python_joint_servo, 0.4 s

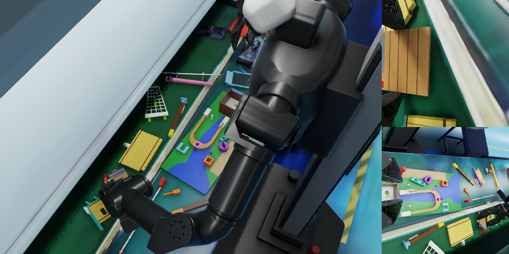R joints -18 -125 41 -142 -64 -2 42, 232 -212 323, -2 67 -75, 98 -12 -13, 24. L joints -11 55 -27 -85 -142 -33 31, 444 320 14, 38 -47 -80, 60 78 -17, 86. Camera -68 731 1265, 26 -50 -83, -89 -46 0
right.servo_j([-0.313, -2.188, 0.711, -2.471, -1.123, -0.038, 0.739])
right.gripper.move(0.024)
left.servo_j([-0.194, 0.951, -0.477, -1.486, -2.480, -0.575, 0.545])
left.gripper.move(0.086)

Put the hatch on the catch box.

right.servo_j([-0.195, -2.175, 0.350, -2.556, -1.345, 0.196, 0.690])
left.gripper.move(0.074)
